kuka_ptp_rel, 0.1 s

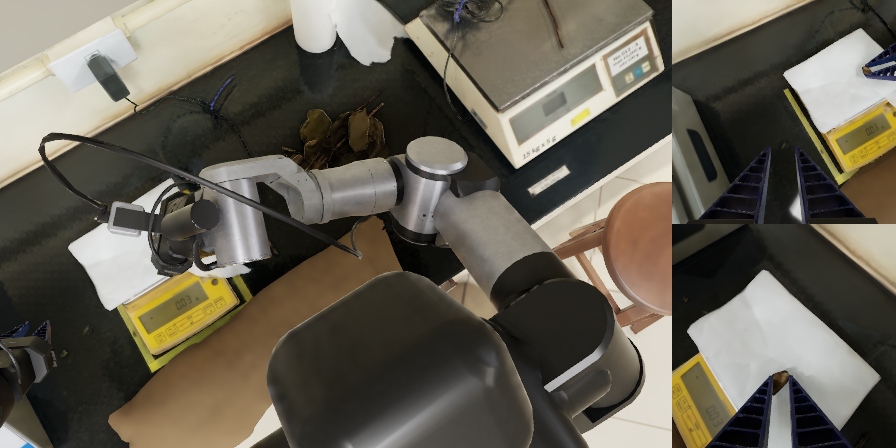R joints -67 -19 48 -95 -44 75 -67, 436 128 102, 39 50 -77, 79 -62 0, 18. L joints 109 104 103 -124 102 30 91, 391 321 175, 54 -29 -79, -47 -88 0, 27. Camera 105 2 1014, 21 -14 -97, -54 -84 0

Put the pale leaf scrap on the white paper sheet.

R: PTP_REL {A1 -0.01, A2 -0.03, A3 -0.04, A4 -0.07, A5 0.04, A6 0.02, A7 0.02}
R: GRIP(0.0)
L: GRIP(27.2)
